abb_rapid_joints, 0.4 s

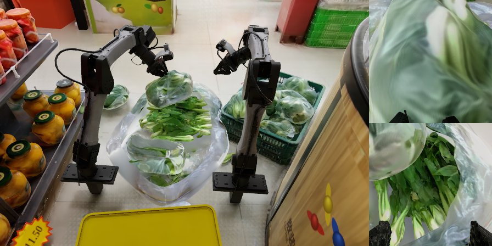R joints -4 106 113 -77 -44 -63, 404 -206 398, 28 68 -68, 92 -39 -1, 60. L joints -22 124 131 -78 39 60, 393 26 358, -1 -67 -74, -100 -1 2, 19. Camera -532 -103 917, 74 4 -67, 6 -100 1
T_ROB_R: MoveAbsJ [-3.7,106.2,112.6,-77.1,-43.9,-63.1], vmax, fine, tool0;
T_ROB_R: g_MoveTo 60.2;
T_ROB_L: MoveAbsJ [-22.4,123.6,130.6,-78.1,38.8,59.6], vmax, fine, tool0;
T_ROB_L: g_MoveTo 19.3;

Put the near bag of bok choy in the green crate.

T_ROB_R: MoveAbsJ [5.4,113.5,120.2,-82.1,-50.3,-70.2], vmax, fine, tool0;
T_ROB_R: g_MoveTo 59.5;
T_ROB_L: g_MoveTo 6.6;
